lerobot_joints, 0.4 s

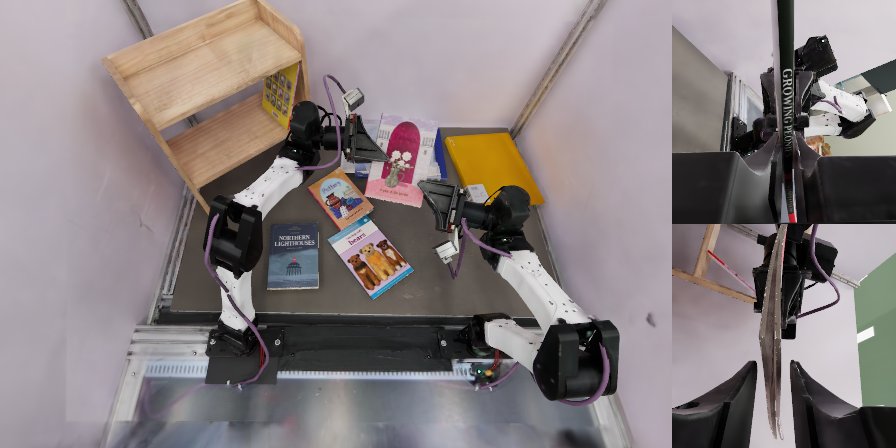R joints 5 61 34 29 -70 -116, 287 -133 308, 25 97 2, -44 10 89, 24. L joints -25 113 94 29 72 -73, 359 -47 334, -11 -99 4, -43 9 90, 5. Camera -153 45 938, 48 2 -88, 1 -100 -2
{"right_j1.pos": 5.0, "right_j2.pos": 60.9, "right_j3.pos": 34.3, "right_j4.pos": 28.5, "right_j5.pos": -70.4, "right_j6.pos": -115.9, "right_grip.pos": 27, "left_j1.pos": -24.6, "left_j2.pos": 113.1, "left_j3.pos": 93.7, "left_j4.pos": 28.8, "left_j5.pos": 71.8, "left_j6.pos": -72.6, "left_grip.pos": 6}

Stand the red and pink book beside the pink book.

{"right_j1.pos": 1.3, "right_j2.pos": 59.6, "right_j3.pos": 33.4, "right_j4.pos": 28.4, "right_j5.pos": -74.0, "right_j6.pos": -115.4, "right_grip.pos": 36, "left_j1.pos": -24.6, "left_j2.pos": 113.1, "left_j3.pos": 93.7, "left_j4.pos": 28.7, "left_j5.pos": 71.8, "left_j6.pos": -72.6, "left_grip.pos": 0}
